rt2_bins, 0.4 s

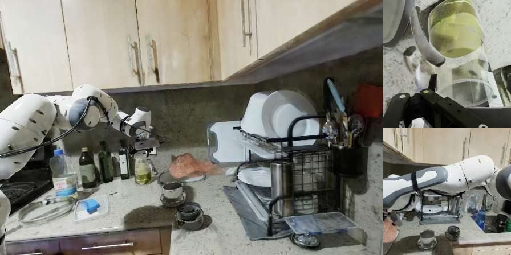R 684 459 165, 11 47 -87, -97 26 2, 88. Camera 80 -650 467, 69 72 -11, 71 -70 -7

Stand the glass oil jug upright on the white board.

0 128 129 126 128 128 128 1
